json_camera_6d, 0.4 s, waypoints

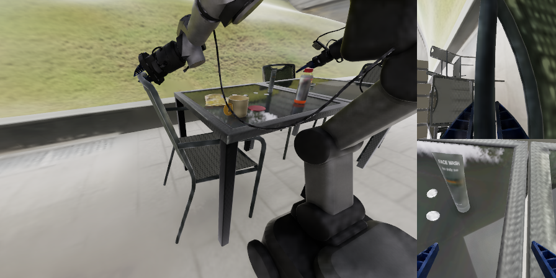R 595 -430 943, -50 20 84, 79 -29 54, 102. L -302 -262 636, -87 22 44, 47 65 60, 21. Camera 249, -2 -87 -49
{"right": {"position": [0.595, -0.430, 0.943], "rotation": [-0.350, -0.937, 0.009, 0.791, -0.290, 0.538], "gripper": 0.102}, "left": {"position": [-0.302, -0.262, 0.636], "rotation": [0.156, -0.725, 0.671, 0.467, 0.652, 0.596], "gripper": 0.021}}

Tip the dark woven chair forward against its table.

{"right": {"position": [0.595, -0.430, 0.943], "rotation": [-0.350, -0.937, 0.009, 0.791, -0.290, 0.538], "gripper": 0.102}, "left": {"position": [-0.319, -0.268, 0.622], "rotation": [0.153, -0.720, 0.676, 0.461, 0.657, 0.596], "gripper": 0.000}}
